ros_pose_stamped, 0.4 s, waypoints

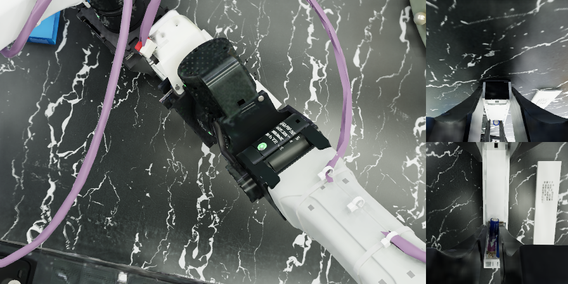R 286 41 39, 35 52 -78, 84 -55 2, 16. L 338 115 15, -7 -11 -99, 84 -55 0, 28. Camera 143 -9 767, 13 3 -99, 22 -98 0
right_pose: {position: {x: 0.2858, y: 0.0408, z: 0.0392}, orientation: {x: -0.828, y: -0.452, z: -0.296, w: 0.151}}
right_gripper: {position: 0.0160}
left_pose: {position: {x: 0.3380, y: 0.1153, z: 0.0150}, orientation: {x: 0.877, y: 0.475, z: -0.058, w: 0.030}}
left_gripper: {position: 0.0284}

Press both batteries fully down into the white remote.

right_pose: {position: {x: 0.2830, y: 0.0408, z: 0.0413}, orientation: {x: -0.834, y: -0.453, z: -0.277, w: 0.150}}
right_gripper: {position: 0.0146}
left_pose: {position: {x: 0.3336, y: 0.1317, z: -0.0090}, orientation: {x: 0.875, y: 0.481, z: -0.052, w: -0.008}}
left_gripper: {position: 0.0182}
